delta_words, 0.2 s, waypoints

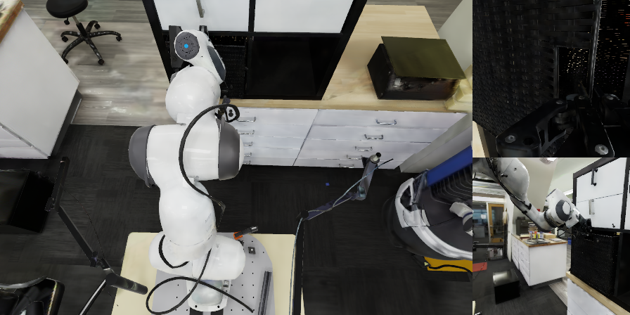R -118 698 854, 5 63 78, 4 -78 63, 10. Camera 1047, 0 89 45, 100 0 0

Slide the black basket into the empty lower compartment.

R left 1 up 4 near 25 tipnear 8 close 10
